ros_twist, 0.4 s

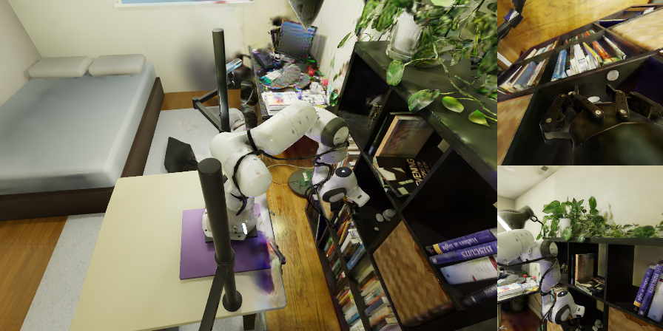R 615 101 64, 43 -9 -90, 31 95 6, 68. Camera -35 -528 1156, 8 69 -72, 99 -12 0

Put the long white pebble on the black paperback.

twist: {linear: {x: 0.106, y: -0.007, z: -0.043}, angular: {x: -0.03, y: -0.13, z: 0.17}}
gripper: {position: 0.067}
